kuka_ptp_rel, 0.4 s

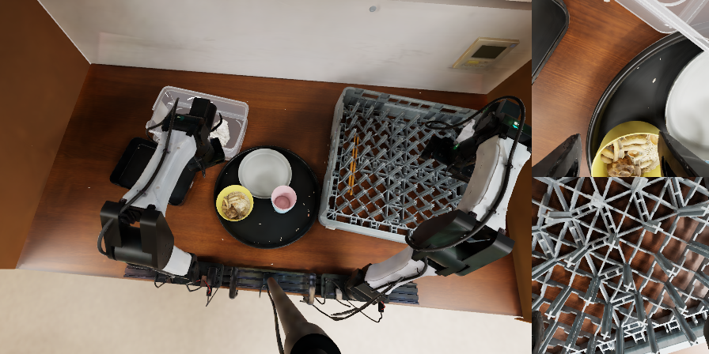R joints -29 110 109 -81 0 1, 346 -435 210, 13 -7 -99, -48 -88 0, 93. L joints -5 95 78 -67 1 -32, 316 212 149, 8 -3 -100, 43 -90 6, 46. Camera 26 31 905, 33 2 -94, 9 -100 1

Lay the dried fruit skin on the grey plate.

R: GRIP(92.4)
L: PTP_REL {A1 -13.55, A2 -8.68, A3 -9.80, A4 -1.88, A5 -0.64, A6 10.85}
L: GRIP(47.4)
